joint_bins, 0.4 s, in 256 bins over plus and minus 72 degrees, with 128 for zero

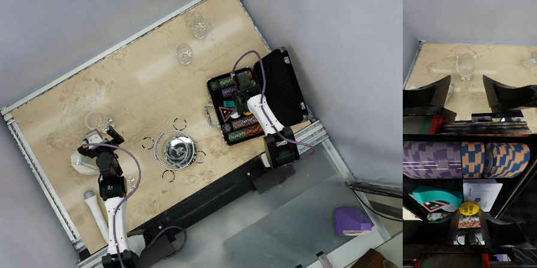R joints -10 93 56 -50 3 2, 237 -354 40, 3 -7 -100, -20 -98 6, 50. L joints -19 82 58 3 -17 -10, 433 198 218, 94 -2 -35, 0 -100 5, 87. Camera 174 -78 1572, 5 -4 -100, -52 -86 1

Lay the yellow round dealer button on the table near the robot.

139 98 120 122 129 140 129 128 128 128 128 128 128 255
